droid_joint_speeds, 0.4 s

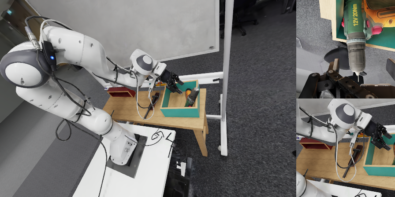R joints -11 -6 -32 -148 -72 146 97, 320 -385 168, -7 -61 -79, 98 12 -18, 82. Camera -149 -564 700, 51 51 -69, 30 -86 -41

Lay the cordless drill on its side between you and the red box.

[-0.09, 0.36, -0.09, 0.15, -0.16, 0.30, 0.14, 0.06]
